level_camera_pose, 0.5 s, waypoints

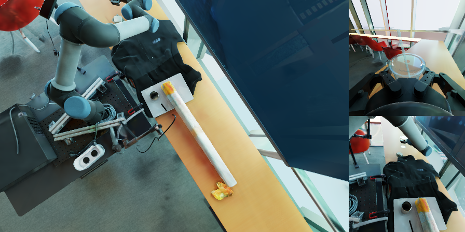R -402 1171 911, -83 29 48, 50 0 87, 85. Camera 1302, 0 100 9, 100 0 0
R400793478417529548550500587085

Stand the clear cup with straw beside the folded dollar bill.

R398797481419531550553500585085
